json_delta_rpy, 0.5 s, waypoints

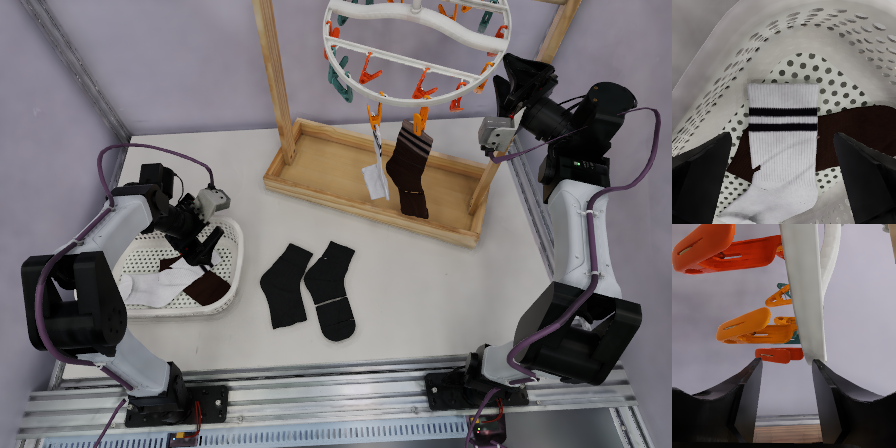R 446 -337 429, 77 63 6, -8 1 100, 42. L 336 288 67, 23 -30 -92, -78 -63 1, 85. Camera -126 -29 888, 52 -1 -85, -5 -100 -2

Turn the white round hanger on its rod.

{"right": {"position": {"x": 7.3, "y": 16.2, "z": 25.4}, "rotation": {"roll": -3.6, "pitch": -5.5, "yaw": 0.5}}, "left": {"position": {"x": 0.3, "y": 1.5, "z": -4.2}, "rotation": {"roll": 1.3, "pitch": 0.4, "yaw": 0.4}, "grip": 1.00}}
